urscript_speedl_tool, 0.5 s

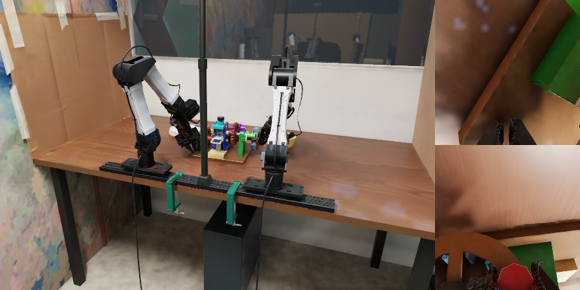R 197 499 1328, -50 86 8, -31 -9 -95, 18. L -107 544 1336, 27 92 28, 90 -35 25, 9. Camera 575, 0 36 93, 100 0 0

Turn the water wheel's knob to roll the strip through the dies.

speedl(in_tool([0.004, -0.078, 0.024, 0.24, -0.06, -0.12]), a=5) # right
rq_move(255) # right
speedl(in_tool([0.000, 0.001, -0.001, -0.01, 0.01, 0.00]), a=5) # left
rq_move(232) # left
